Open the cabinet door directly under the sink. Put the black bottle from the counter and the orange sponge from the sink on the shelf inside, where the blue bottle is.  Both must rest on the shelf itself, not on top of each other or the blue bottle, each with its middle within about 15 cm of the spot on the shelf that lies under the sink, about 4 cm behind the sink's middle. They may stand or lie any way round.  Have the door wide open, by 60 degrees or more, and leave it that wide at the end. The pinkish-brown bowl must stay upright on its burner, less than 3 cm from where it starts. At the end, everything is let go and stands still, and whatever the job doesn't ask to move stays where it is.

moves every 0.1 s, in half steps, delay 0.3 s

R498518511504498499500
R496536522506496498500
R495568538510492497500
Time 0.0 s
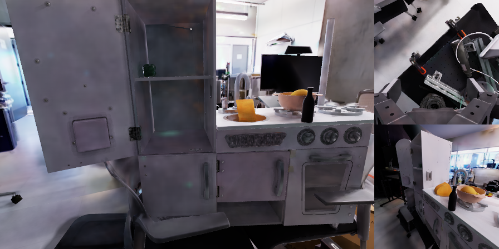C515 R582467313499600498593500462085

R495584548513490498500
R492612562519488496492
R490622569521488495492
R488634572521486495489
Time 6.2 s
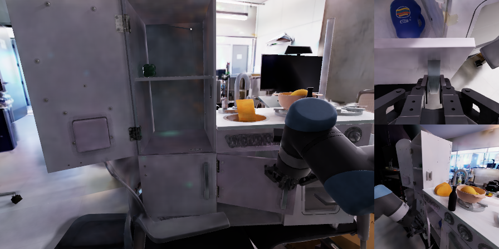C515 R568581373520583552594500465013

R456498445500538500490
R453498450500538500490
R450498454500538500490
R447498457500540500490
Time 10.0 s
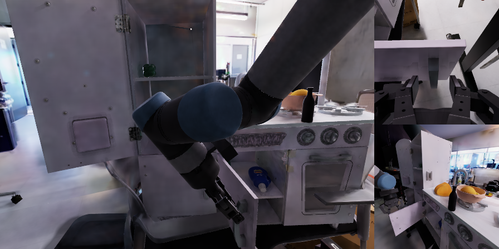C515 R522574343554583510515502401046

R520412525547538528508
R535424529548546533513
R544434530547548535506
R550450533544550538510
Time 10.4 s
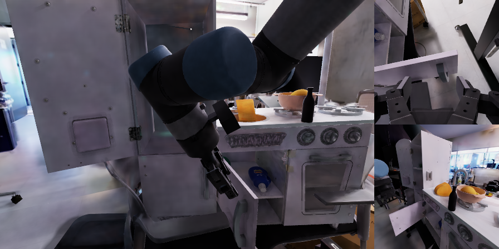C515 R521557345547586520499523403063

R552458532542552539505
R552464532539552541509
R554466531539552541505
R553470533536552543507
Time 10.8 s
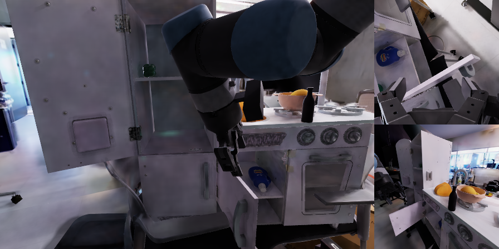C515 R529547350535588533464545418074

R553472533534552547500
R550476536527548549500
R547480535525544549500
R542484532521538547500
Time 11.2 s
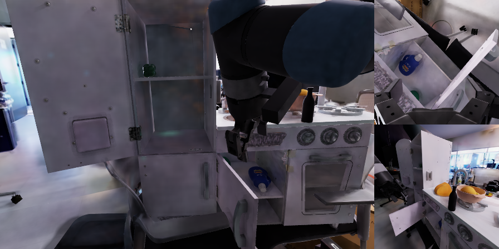C515 R538542355525587543429547447083

R538488529518534543500
R533490526515530538500
R529490524513528535500
R525490519509522530500
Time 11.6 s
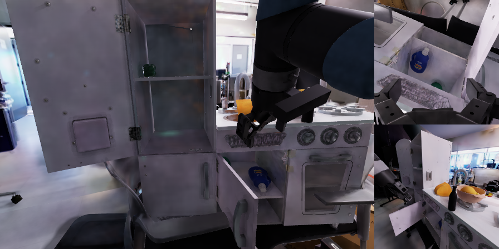C515 R546539361512585551407528475084

R522490517510520527500
R518492514508514521500
R513494511507512517500
R509496506503506508500
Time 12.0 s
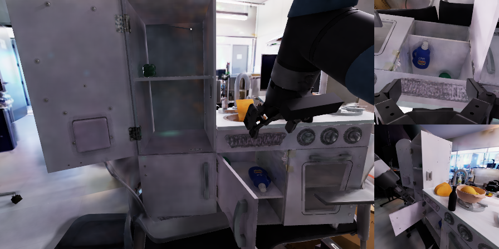C515 R551538365503583556401509492084

R504498502
hold
hold
hold
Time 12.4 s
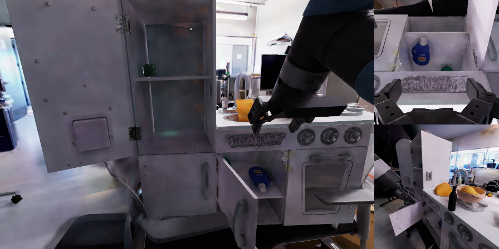C515 R553537367499581559400500499084

R500480510498502501500
R501462519494504502500
R500430534488506501500
R500412542486506500500
R499394557484506502500
R501390568484508502500
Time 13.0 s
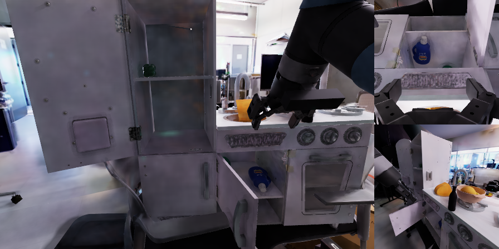C515 R553534369500583556400500500084

R499400589481510501500
R498412602481510501500
R499440609481508501500
R499460609482508503500
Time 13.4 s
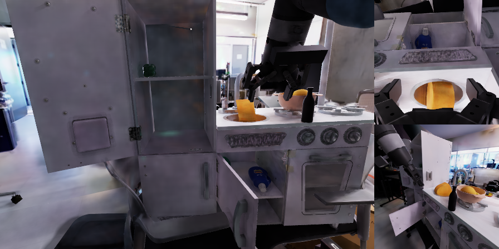C515 R553516379502588547400500504084

R499480596484508502500
R498484584487506502500
R499490562491504501500
R499492550491504501500
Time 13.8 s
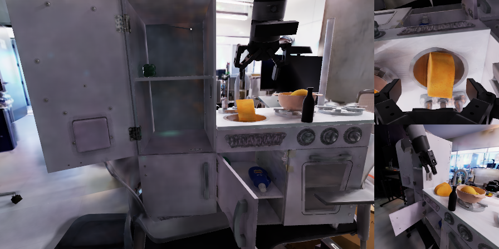C515 R552505398504593537400500510084

R500498524
R501500512
hold
hold
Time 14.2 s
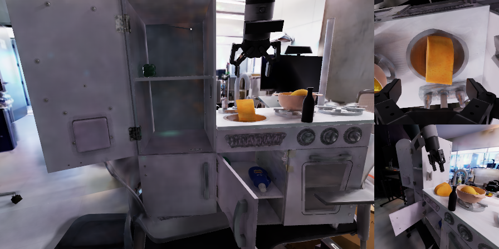C515 R552503409504595531401500513084

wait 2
R498516511496500501500
R495530521488502501500
R491552536481504501500
R490564541476504500500
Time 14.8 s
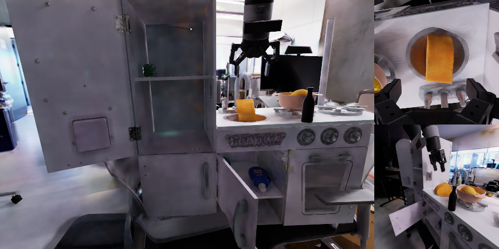C515 R552503410504595530401500513084

R493576539478504501500
R495578531484502502500
R499578520494502502500
R500572514
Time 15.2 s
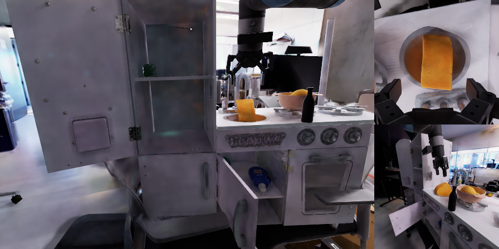C515 R551512416504598519401501515084

R504560509
R502552506
R503544505
R501540504
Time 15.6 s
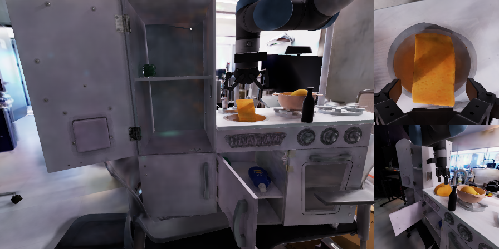C515 R550525419503599514401501516084

R501526502499500498469
R500514500499500498469
R500506497499500498470
R499504498500500500485
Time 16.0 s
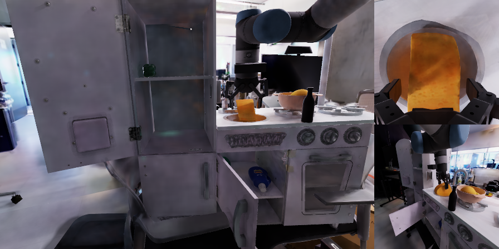C515 R551532421503599515401501516083

hold
hold
hold
hold
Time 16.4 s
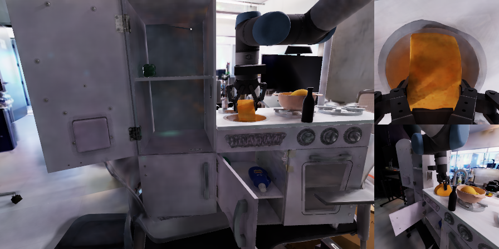C515 R551533421504599514401501516052

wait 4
R500482500
R500462500
R500432500
R500412500
R499406491
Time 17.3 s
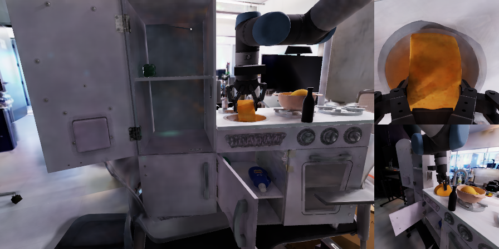C515 R551532420504599514401501516052

R500414483
R501432477
R501444480
R501464487
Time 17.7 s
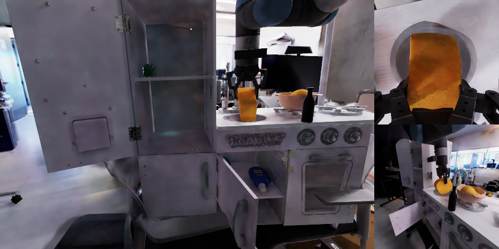C515 R551520419504599513401502516052

R501478494
R502488499
R500488500
R500488500
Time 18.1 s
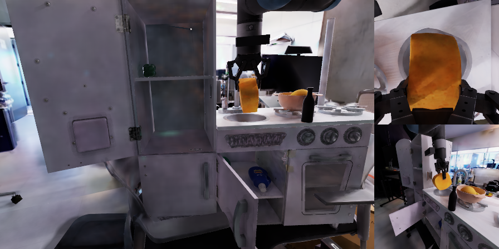C515 R551513416504599514401502516052

R500492500
R501494502
R501496502
hold
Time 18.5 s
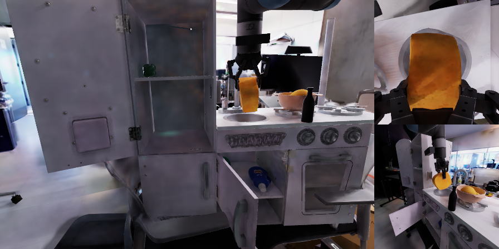C515 R551512416504599514401502516052

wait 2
R501502480501498502500
R502504462501496504500
R502508427500492503500
R504512412500490503500
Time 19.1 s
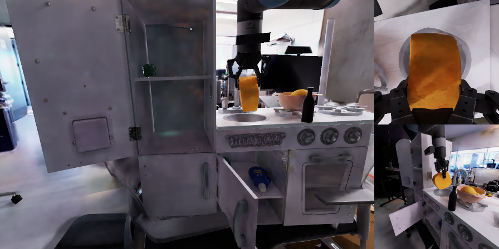C515 R551512416504599514401501516052

R504518387500488500500
R503520380501488502500
R501532377500486500500
R500542382498486501500
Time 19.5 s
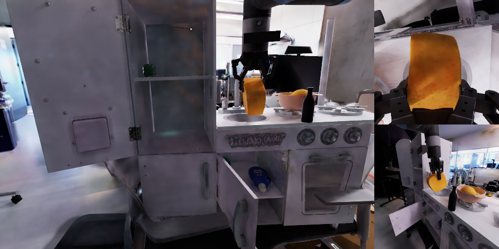C515 R552513403502599514401500511052

R499562395501484502500
R500574407501484502500
R500596424503482500500
R499608437501482502500
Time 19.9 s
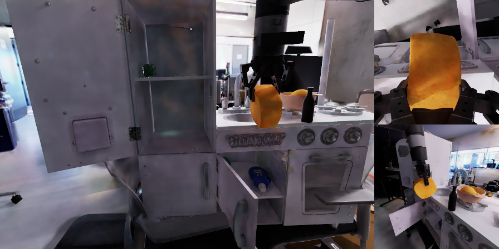C515 R553519382501599515400501503052

R498624460504480502500
R498634477504480502500
R497638507510480503500
R496638525512482504500
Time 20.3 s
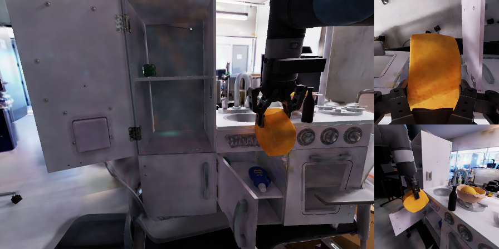C515 R553536369499599517400501492052

R490624549521488505500
R487612558526494506500
R482594569530504508500
R479584571532508507500
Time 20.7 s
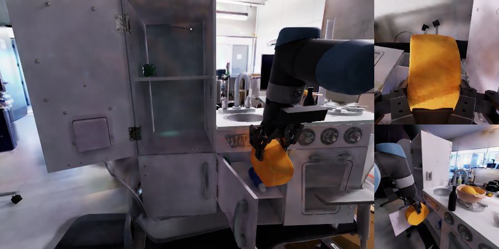C515 R553558371496597524402500481052

R475570576535514507500
R475562579539516507500
R479550574540514508500
R482542564541510506500
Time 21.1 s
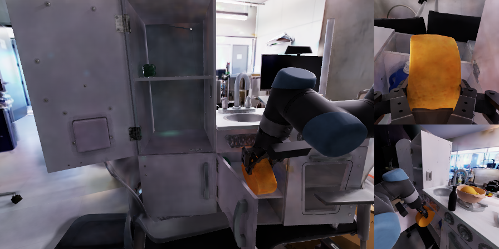C515 R550574384493590543402501483052

R487536554537506503500
R487534548536504502500
R491530546534500503500
R491528546535498505500
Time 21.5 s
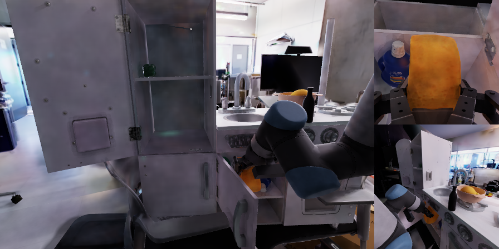C515 R546581397494576565400500491052

R489524547532496504500
R487522548531496502500
R487518548526494502500
R487518548524494503500
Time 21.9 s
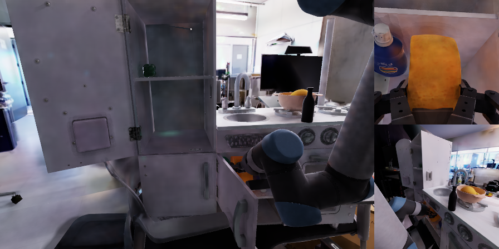C515 R544584406493559581400500491052

R486514546517494503500
R485514545514496502500
R490518534506496501500
R495522523
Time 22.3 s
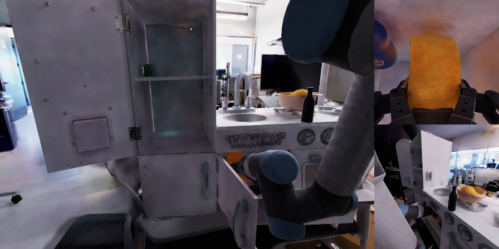C515 R542586416490544589401500488052

R497520507
R498516501
R499514496
R500514497
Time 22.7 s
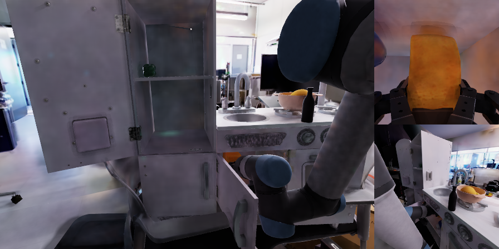C515 R541587422488539591401500487052

R499512496
R499512496
R499508496
R500506497
hold
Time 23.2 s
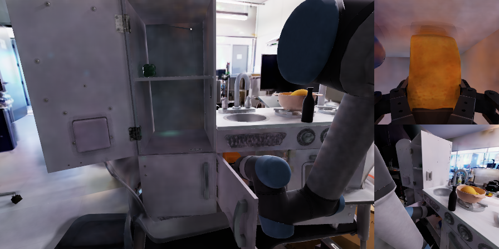C515 R540588422488540591401500486052

hold
hold
hold
R500500500500500500522
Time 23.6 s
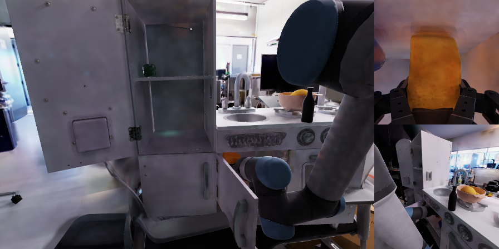C515 R540589422487540591401500486052

R500500500500500500522
R500500500500500500521
R500500500500500500509
hold
hold
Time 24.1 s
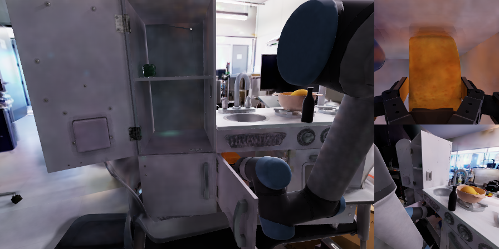C515 R540589422487540591401500486070

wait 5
R506502484497498500500
R509502467492496499500
R513500452484498499500
R513494452482500498500
R517494451478506496500
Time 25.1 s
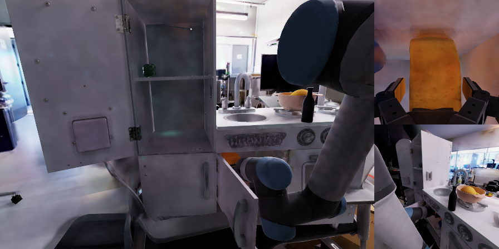C515 R541589420487541590401500486075

R521494453475510496500
R526496457470518496500
R529498458466524497500
R536502460463532499500
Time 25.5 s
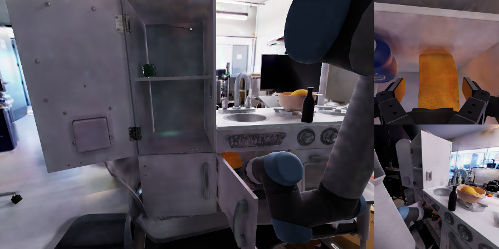C515 R544591411488553584401500486075

R541500464461536501500
R548494461463534504500
R551486454466530504500
R562466439471522504500
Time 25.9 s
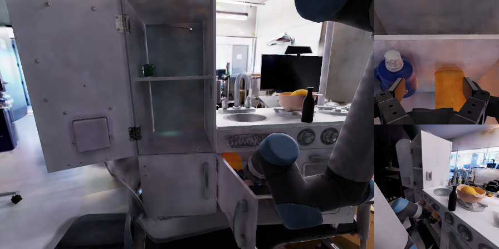C515 R550593403501571571400500502075

R569450431475518503500
R573418434485510503500
R567400445492506503500
R557378462504498499495
